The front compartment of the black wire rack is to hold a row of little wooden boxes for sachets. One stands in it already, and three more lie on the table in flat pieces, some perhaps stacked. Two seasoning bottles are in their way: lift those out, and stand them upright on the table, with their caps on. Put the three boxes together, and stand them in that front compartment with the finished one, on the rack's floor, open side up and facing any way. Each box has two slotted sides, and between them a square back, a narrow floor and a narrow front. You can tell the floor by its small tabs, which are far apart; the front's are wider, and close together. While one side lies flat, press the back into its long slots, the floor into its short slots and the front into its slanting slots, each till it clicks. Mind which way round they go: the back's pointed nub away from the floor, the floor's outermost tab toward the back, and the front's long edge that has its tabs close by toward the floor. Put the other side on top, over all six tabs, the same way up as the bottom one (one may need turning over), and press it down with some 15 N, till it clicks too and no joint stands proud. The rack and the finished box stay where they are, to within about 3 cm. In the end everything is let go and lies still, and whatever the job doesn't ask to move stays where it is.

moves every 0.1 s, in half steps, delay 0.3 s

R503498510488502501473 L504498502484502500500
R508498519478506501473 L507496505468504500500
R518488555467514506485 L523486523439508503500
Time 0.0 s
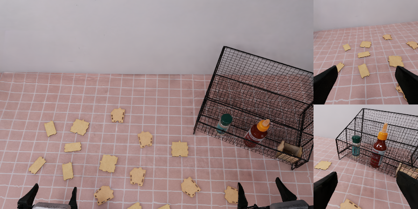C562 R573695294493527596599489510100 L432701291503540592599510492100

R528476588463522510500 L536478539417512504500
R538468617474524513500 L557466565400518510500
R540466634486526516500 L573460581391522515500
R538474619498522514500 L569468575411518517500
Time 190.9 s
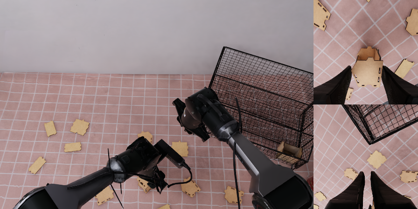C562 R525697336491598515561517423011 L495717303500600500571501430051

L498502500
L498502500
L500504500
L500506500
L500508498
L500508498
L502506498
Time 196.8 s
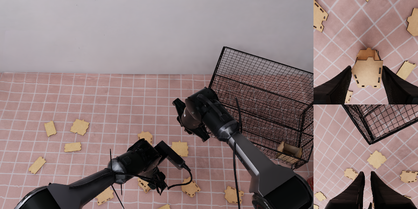C562 R525697336491598515561517423011 L496719303499600501571502429051

L451640458470498514490
L451638458476498517490
L451638458481498520490
L456624464488498519490
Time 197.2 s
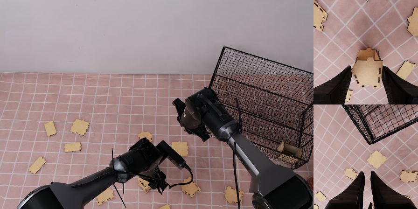C562 R525697336491598515561517423011 L496719303499600499571500429051

L461608469490500517490
L474566483495500511490
L489522495497498506490
L494502499500498504490
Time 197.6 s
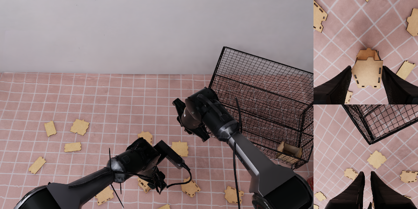C562 R525697336491598515561517423011 L496719303501600501571499429051

L500484504500498502490
L496496502
L494498499
L494500497
L494500497
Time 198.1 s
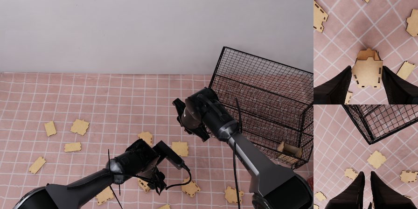C562 R525697336491598515561517423011 L496719303501600501571500429051

L494500497
L494500499
L494500499
L496500500
hold
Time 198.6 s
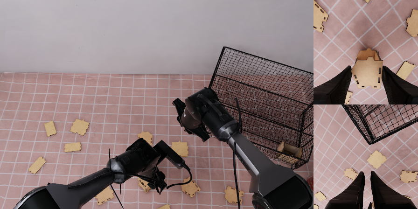C562 R525697336491598515561517423011 L496719303501600501571500430051

hold
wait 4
L498500500500502502518
L498500500500502502518
L500500500500500500512
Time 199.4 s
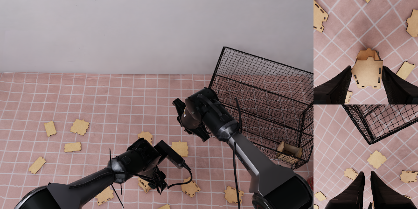C562 R525697336491598515561517423011 L496719303501600501571500430051

L506492503
L508490503503500494500
L508490503
L506490501
